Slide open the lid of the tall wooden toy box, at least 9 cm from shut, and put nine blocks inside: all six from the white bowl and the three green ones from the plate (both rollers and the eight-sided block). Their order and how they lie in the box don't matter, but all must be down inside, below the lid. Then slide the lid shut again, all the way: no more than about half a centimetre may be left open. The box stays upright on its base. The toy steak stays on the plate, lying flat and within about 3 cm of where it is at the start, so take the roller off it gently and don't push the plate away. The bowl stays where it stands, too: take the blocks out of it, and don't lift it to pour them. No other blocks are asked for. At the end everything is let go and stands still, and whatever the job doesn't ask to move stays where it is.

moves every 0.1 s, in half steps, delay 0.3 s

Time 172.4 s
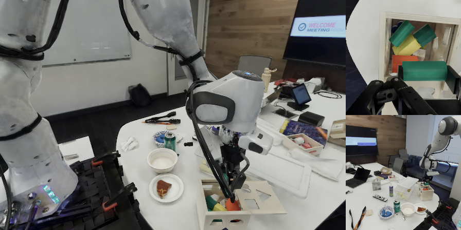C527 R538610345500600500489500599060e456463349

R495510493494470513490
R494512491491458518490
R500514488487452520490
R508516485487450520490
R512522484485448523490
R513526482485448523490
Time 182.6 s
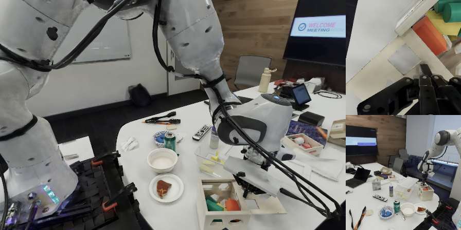C527 R557624344500600500426500567000e472480344

R500500500
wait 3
R498512500
R498522500
R490522500
R482522499
R465522499
R449522500
R427522497
R405522499
R380522497
R366522497499500506500
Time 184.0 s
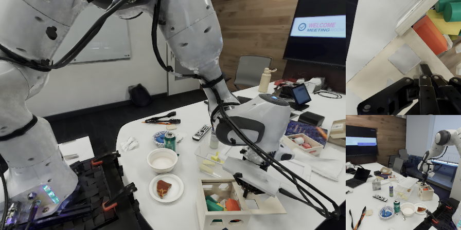C527 R557624344502600500426501567000e471478344

R358522496499500508500
R360522498499500508500
R382522498499500508500
R392522499499500508500
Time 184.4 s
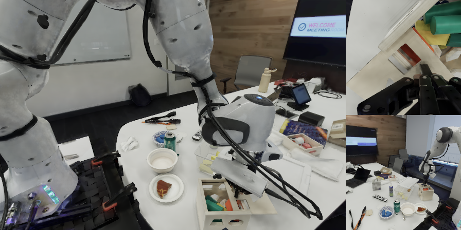C527 R547624344503600500426502567000e468474343

R403522499499500508500
R409522498499500506500
R423522498499500506500
R427522499499500506500
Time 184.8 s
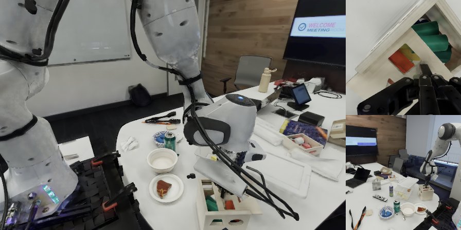C527 R537624344502600500426502567000e465470343

R431522499499500506500
R433522498499500506500
R433522498499500508500
R439522499499500508500
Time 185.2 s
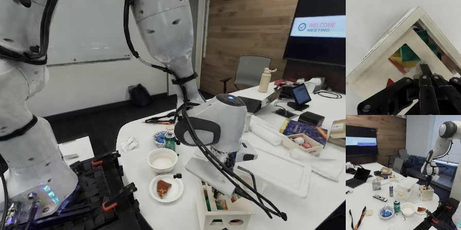C527 R532624343503600500426502567000e463468343

R441520499499500508500
R441520499501500506500
R443520499501500506500
R447520500499500506500
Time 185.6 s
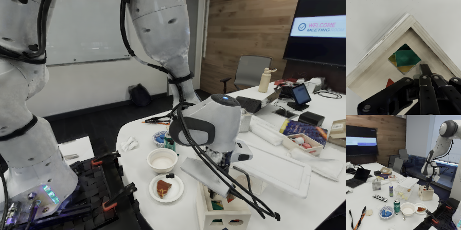C527 R529624343502600500426502567000e462467343

R451522500499500508500
R451520500499500508500
R451522500499500508500
R451520500499500508500
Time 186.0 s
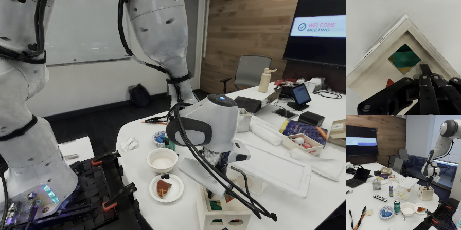C527 R528624343503600500426502567000e461466342

R451520500499500508500
R451520500499500508500
R451520500499500508500
R464506500499500508500
R476492500499500508500
R478474499499500508500
R482458501499500508500
R492432499499500506540
R500410500499500506540
R504398499499498504540
R506396501499498504540
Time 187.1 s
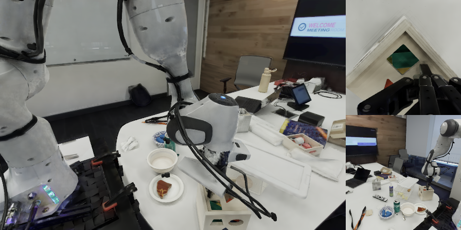C527 R528622343502600501426501567003e460465342

R504406499497498505540
R502418498497500505540
R499436496495500505540
R497450494495502505537
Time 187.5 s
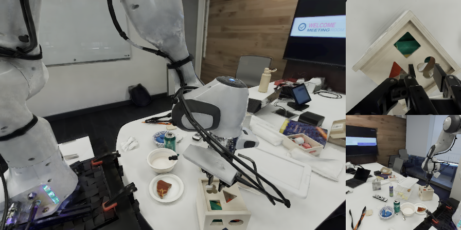C527 R531610344502600502426500567041e454460342

R491466495495502505528
R487476494495502505518
R485484494495502505509
R485486494495500505500
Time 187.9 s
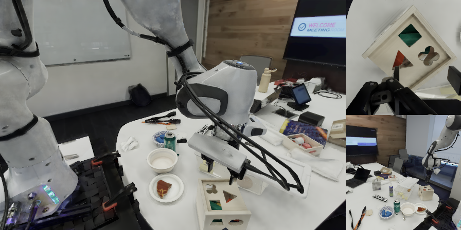C527 R533603344502600502425500567079e450457341

R485486494495500505500
R485486494495500505500
R487486496497502505500
R491488497
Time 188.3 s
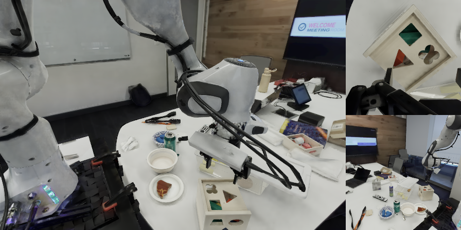C527 R533603344501600502425500566088e449456341

R494492499
R496498499
R496502499
R496504499
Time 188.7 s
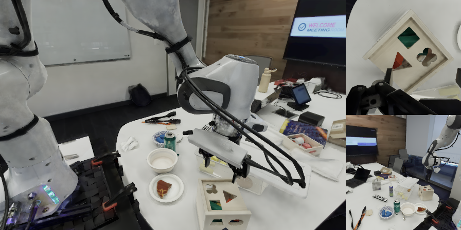C527 R532601344500600501426499567088e448455341

R496504501
R498504500
hold
hold
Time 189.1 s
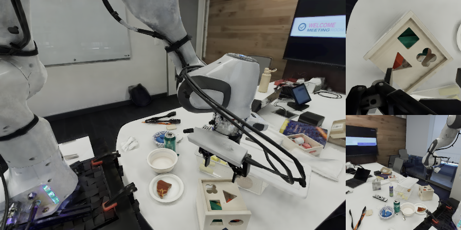C527 R532601344499600500426499567088e448455341

hold
hold
hold
hold
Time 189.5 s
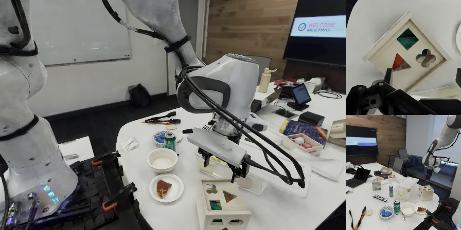C527 R531601344499600500426499567088e448455341

hold
hold
hold
hold
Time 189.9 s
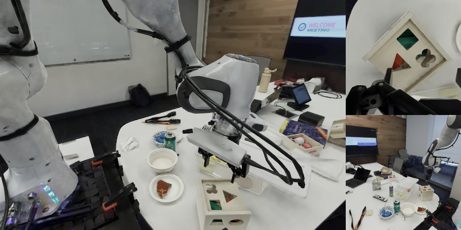C527 R531601344499600500426499567088e448455341

hold
hold
hold
hold
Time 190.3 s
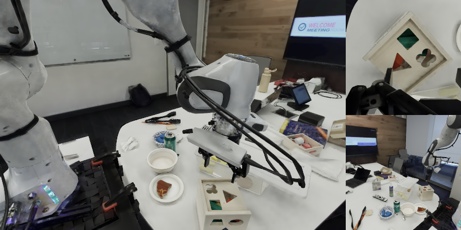C527 R532601344499600500426499567088e448455341

done
